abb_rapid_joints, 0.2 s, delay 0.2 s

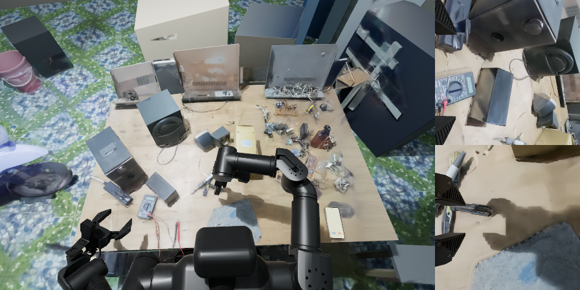R joints -92 -16 99 -89 98 -76 -6, 403 -2 85, 1 14 -99, -98 21 2, 41. L joints 34 10 61 -134 5 37 -75, 272 444 156, 75 -33 -58, -41 -91 -1, 108. Camera 43 11 1182, 49 -2 -87, -4 -100 0
T_ROB_R: MoveAbsJ [-91.7,-16.0,98.8,-89.3,98.4,-75.7,-6.3], vmax, fine, tool0;
T_ROB_R: g_MoveTo 40.7;
T_ROB_L: MoveAbsJ [34.3,9.8,60.7,-134.1,5.0,36.7,-75.4], vmax, fine, tool0;
T_ROB_L: g_MoveTo 107.8;

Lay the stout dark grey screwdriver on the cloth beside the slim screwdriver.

T_ROB_R: MoveAbsJ [-91.9,-9.1,100.6,-75.2,86.4,-77.0,4.2], vmax, fine, tool0;
T_ROB_R: g_MoveTo 41.7;
